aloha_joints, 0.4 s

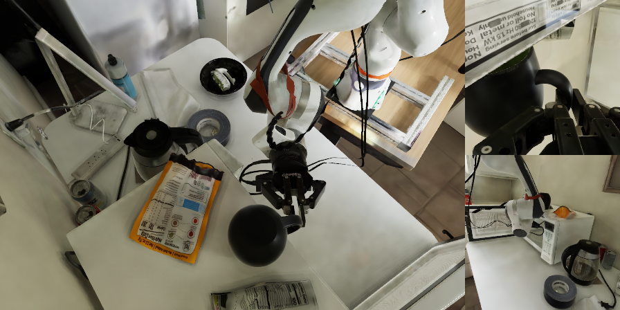R joints -25 13 16 -142 135 90 -161, 622 94 376, 75 57 34, -63 77 8, 13. Camera 812 92 922, -35 -29 -89, -64 77 0
[-0.435, 0.231, 0.284, -2.475, 2.356, 1.578, -2.803, 0.15]

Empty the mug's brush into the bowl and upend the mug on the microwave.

[-0.415, 0.252, 0.267, -2.450, 2.365, 1.564, -2.817, 0.00]
